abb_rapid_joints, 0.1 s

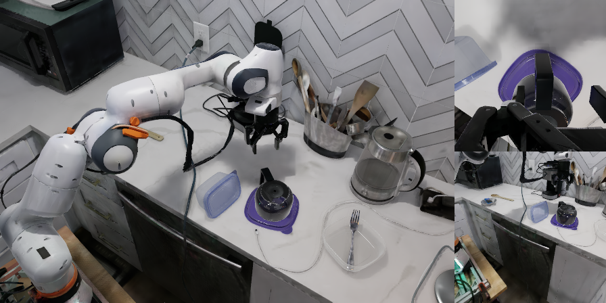R joints -1 36 -18 -61 1 93 104, 688 -193 171, -9 -15 -98, 86 -51 0, 67. Camera -45 -733 1055, 51 50 -70, 70 -72 0
MoveAbsJ [-1.2,35.5,-18.2,-61.0,0.8,92.9,104.2], vmax, fine, tool0;
g_MoveTo 67.4;

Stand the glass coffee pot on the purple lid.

MoveAbsJ [-4.5,30.4,-15.8,-67.7,8.0,97.7,100.4], vmax, fine, tool0;
g_MoveTo 67.6;
